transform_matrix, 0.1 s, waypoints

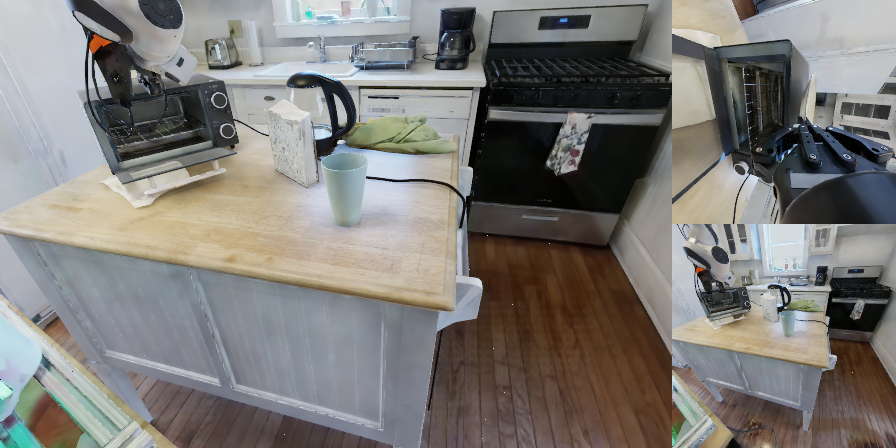R 553 339 246, 30 86 -42, 13 40 91, 4. Camera 25 -564 383, 70 47 -53, 53 -85 -5
matrix: -0.944 0.133 0.303 0.553 0.331 0.397 0.856 0.339 -0.006 0.908 -0.419 0.246; gripper: 0.004

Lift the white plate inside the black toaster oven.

matrix: -0.933 0.159 0.322 0.573 0.359 0.401 0.843 0.352 0.005 0.902 -0.431 0.233; gripper: 0.000
